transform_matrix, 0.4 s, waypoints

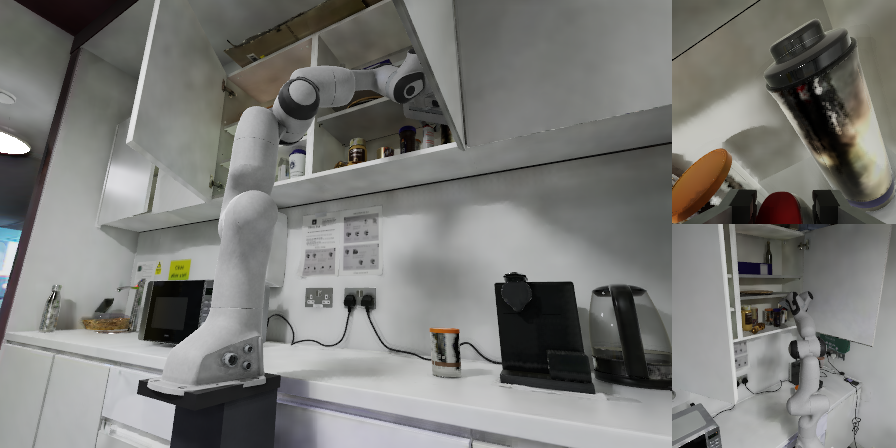R 568 -296 813, 89 15 -43, -9 -87 -49, 32. Camera -517 -570 158, 82 51 25, 52 -85 3
matrix: 0.447 -0.094 0.890 0.568 -0.476 -0.867 0.147 -0.296 0.758 -0.489 -0.432 0.813; gripper: 0.032

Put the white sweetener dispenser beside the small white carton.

matrix: 0.410 -0.130 0.903 0.535 -0.430 -0.900 0.065 -0.286 0.805 -0.415 -0.425 0.815; gripper: 0.029
